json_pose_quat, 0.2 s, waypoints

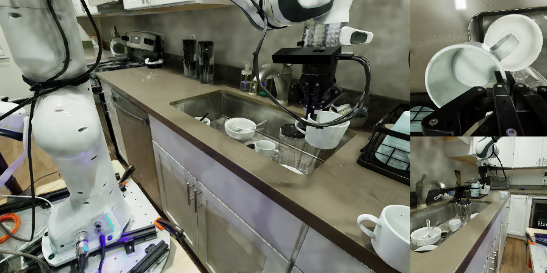R 505 -296 130, 1 -12 -99, 9 99 -12, 7. Camera -21 -494 349, 55 67 -50, 77 -63 0
{"arm": {"position": [0.505, -0.296, 0.130], "rotation": [0.009, 0.044, 0.997, -0.058], "gripper": 0.007}}

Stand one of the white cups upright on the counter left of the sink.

{"arm": {"position": [0.498, -0.289, 0.133], "rotation": [-0.002, 0.053, 0.996, -0.067], "gripper": 0.000}}
